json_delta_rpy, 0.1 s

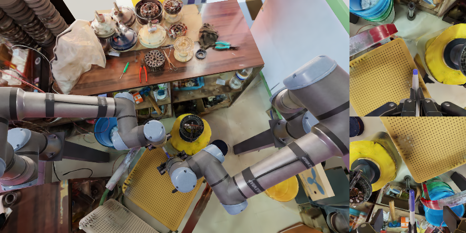R -112 -6 101, 30 16 -94, -49 87 0, 87. L -30 41 62, 0 1 -100, 48 -87 -1, 7. Camera -178 -29 962, 31 -1 -95, -6 -100 0

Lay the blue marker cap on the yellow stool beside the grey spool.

{"right": {"position": {"x": 1.6, "y": 1.9, "z": -3.7}, "grip": 0.66}, "left": {"grip": 0.00}}
